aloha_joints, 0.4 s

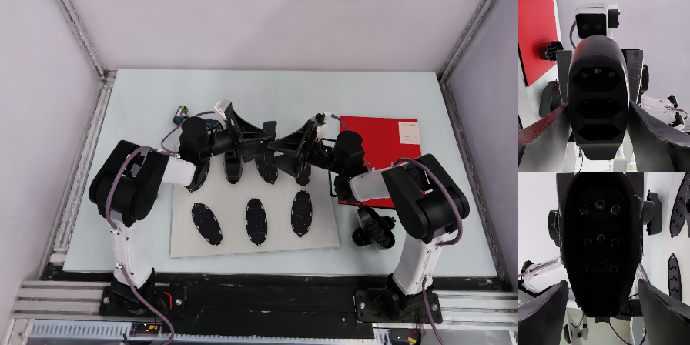R joints 24 108 43 63 -44 89, 336 -3 170, 38 92 -2, -1 -2 -100, 68. L joints -20 114 50 63 48 -89, 369 14 170, 37 -93 0, 1 0 100, 54. Camera -160 21 945, 49 1 -87, 2 -100 0
[-0.355, 1.985, 0.874, 1.092, 0.838, -1.561, 0.60, 0.426, 1.882, 0.754, 1.103, -0.759, 1.551, 0.76]

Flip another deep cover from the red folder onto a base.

[-0.315, 1.942, 0.855, 1.062, 0.877, -1.535, 0.14, 0.370, 1.844, 0.710, 1.076, -0.855, 1.502, 0.76]
